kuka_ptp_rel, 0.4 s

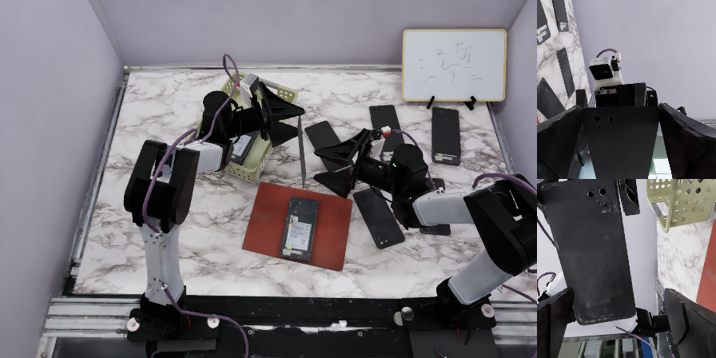R joints 23 93 28 59 -34 89, 306 -40 172, 55 83 -9, -9 -5 -99, 92. L joints -18 118 65 55 56 -90, 410 12 201, 28 -96 1, -2 1 100, 75. Camera -155 76 940, 49 0 -87, -3 -100 -2

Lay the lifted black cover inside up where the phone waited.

R: PTP_REL {A1 -0.06, A2 0.12, A3 0.05, A4 0.36, A5 -0.26, A6 0.15}
R: GRIP(92.4)
L: GRIP(61.0)
